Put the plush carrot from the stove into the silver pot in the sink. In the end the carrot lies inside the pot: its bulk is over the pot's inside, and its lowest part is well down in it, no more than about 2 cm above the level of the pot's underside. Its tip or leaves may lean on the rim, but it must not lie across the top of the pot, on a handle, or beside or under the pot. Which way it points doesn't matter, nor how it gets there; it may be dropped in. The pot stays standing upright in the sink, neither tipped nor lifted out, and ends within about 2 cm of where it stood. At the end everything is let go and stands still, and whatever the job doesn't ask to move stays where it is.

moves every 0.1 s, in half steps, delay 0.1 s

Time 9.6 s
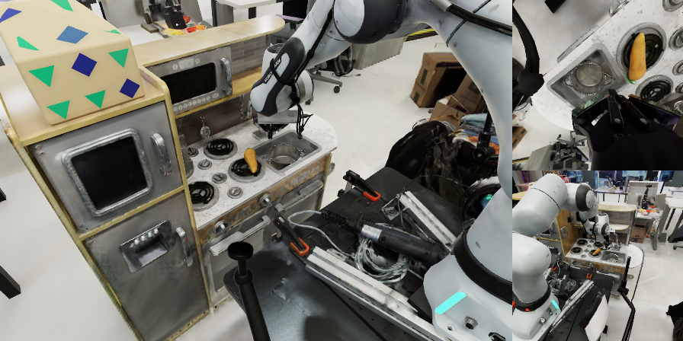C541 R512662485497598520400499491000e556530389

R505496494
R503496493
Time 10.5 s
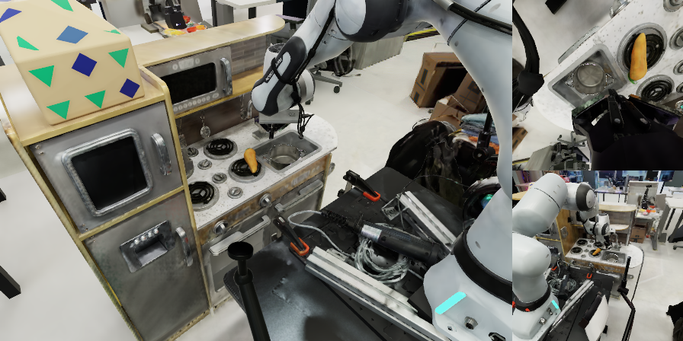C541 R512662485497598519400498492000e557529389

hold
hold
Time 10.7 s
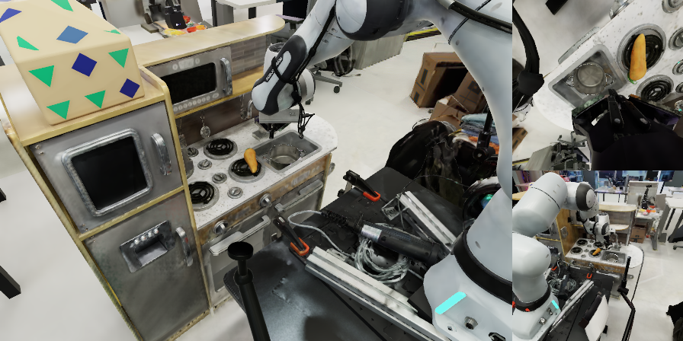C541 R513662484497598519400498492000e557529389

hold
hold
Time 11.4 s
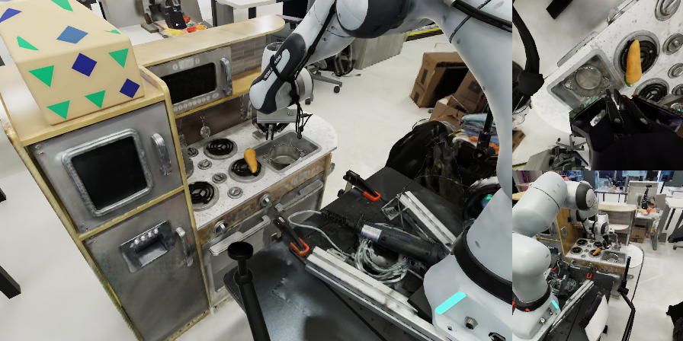C541 R509661481496599515400498491015e557528388

R431486444481482501540
R438494451483484500540
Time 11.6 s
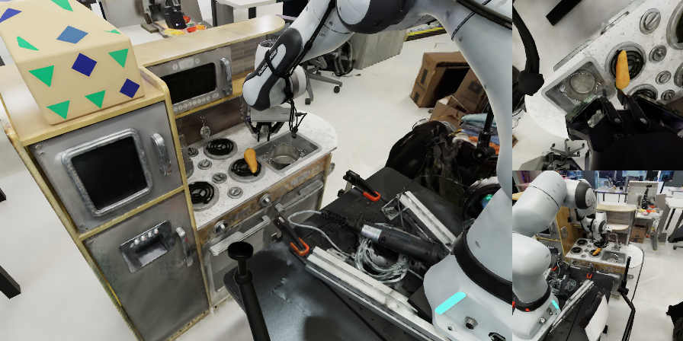C541 R504659475495599510401496488032e556526387

R455514468488488501540
R467528482494492502540
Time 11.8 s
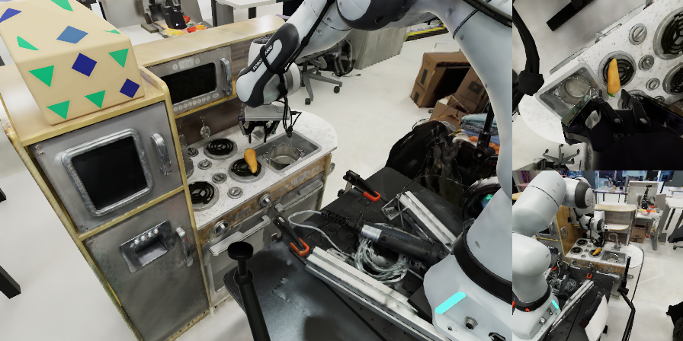C541 R500658472495600506401496485045e556526387

R480528497498494501531
R488526504500496500523
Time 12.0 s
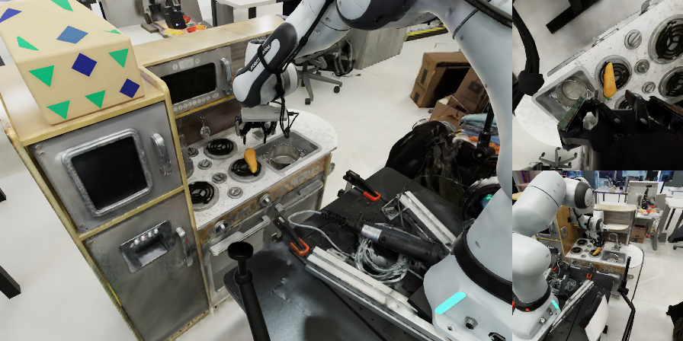C541 R497659469494600503401495484066e555526387

R490522510500496500514
R489516513501496502506
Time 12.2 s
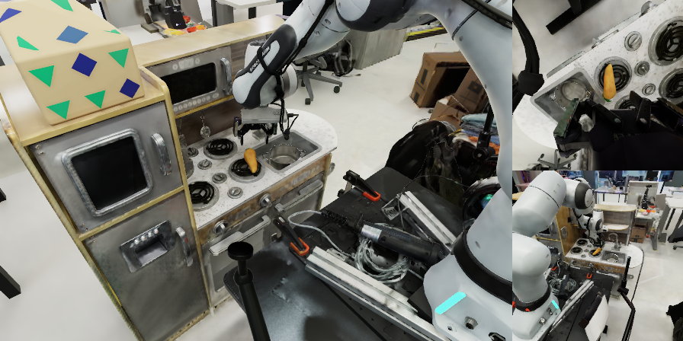C541 R497660468495600503401495484082e555526387

R489516513
R489514513
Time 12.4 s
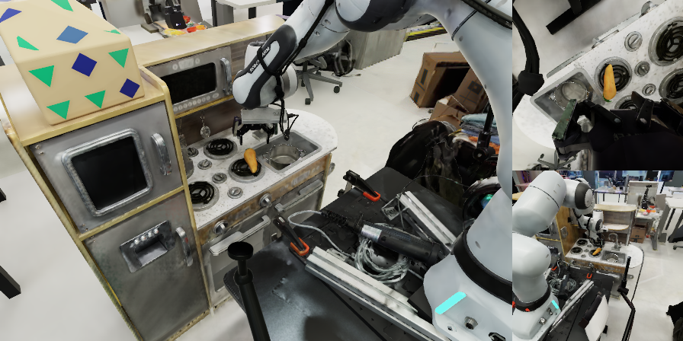C541 R497660468494600503402495483084e555527387

R491514511
R493512510
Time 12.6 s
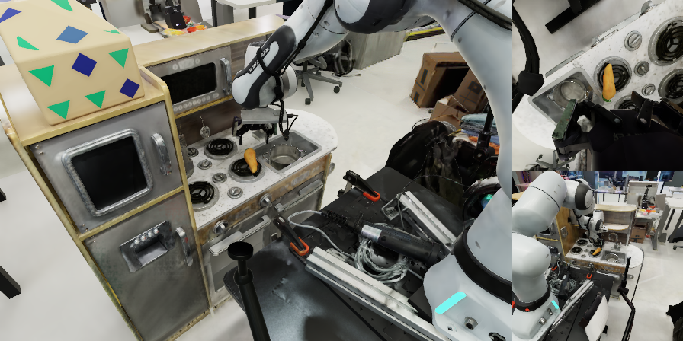C541 R496661468494600503402494483084e555528387

R497508507
R499502506
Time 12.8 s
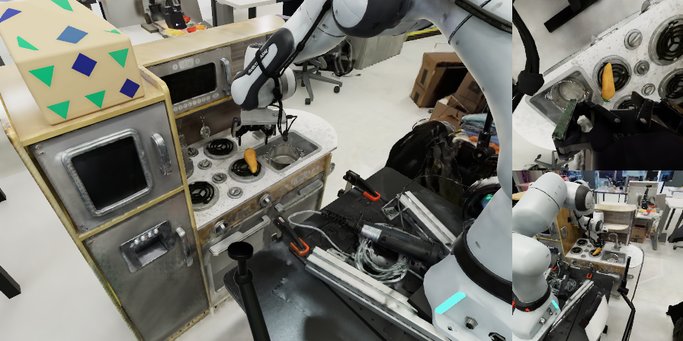C541 R496662469493600503402494482084e554529387

hold
R503496500
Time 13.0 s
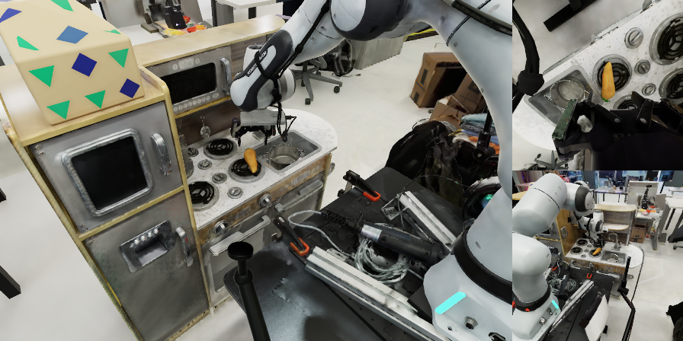C541 R495662469494600503402494482084e554530387

R503496498
R505498497
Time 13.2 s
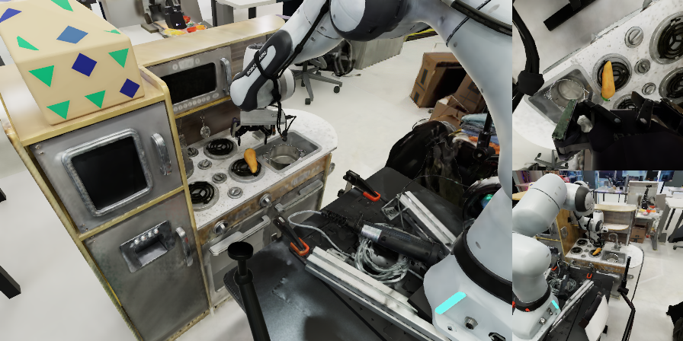C541 R495662470494600504402494482084e554530387

R502498496
R502498496
R502498496
R502498496
R502498496
R502498496
R502498496
R502498496
R502498496
R502498496
R500496497
R502496499
R500496500
hold
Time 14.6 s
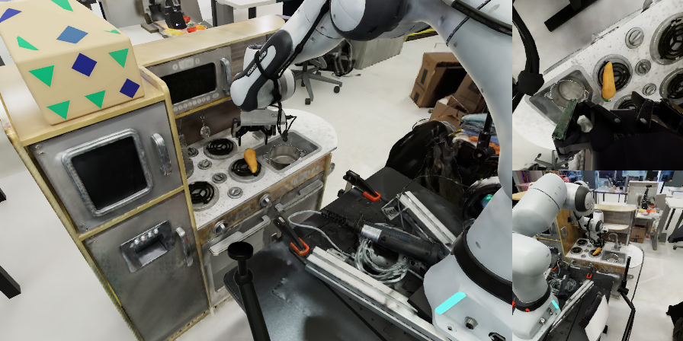C541 R496662469494600503402495482084e554530387

hold
hold
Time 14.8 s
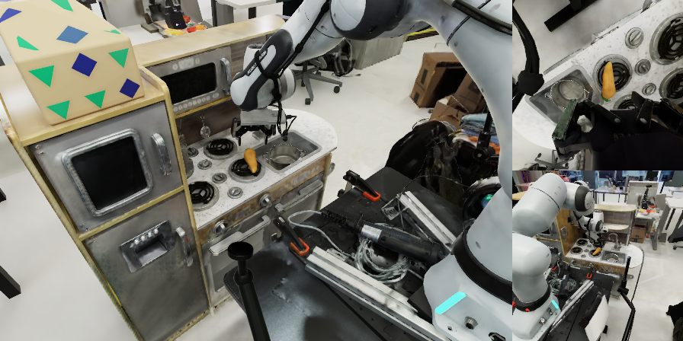C541 R496662469494600503402495482084e554529387

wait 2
R496526501
R493546500502498499500
R490560503
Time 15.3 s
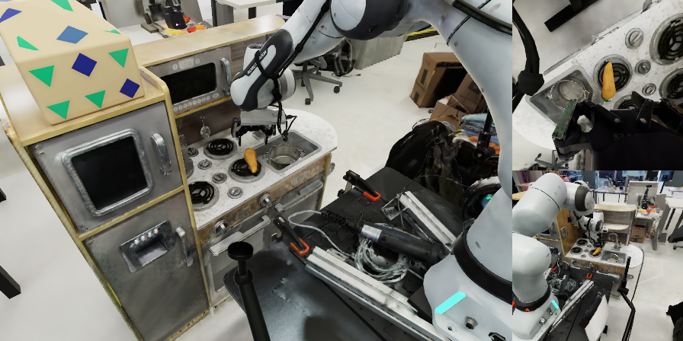C541 R496662469494600503402495482084e554529387

R487554506
R484554516
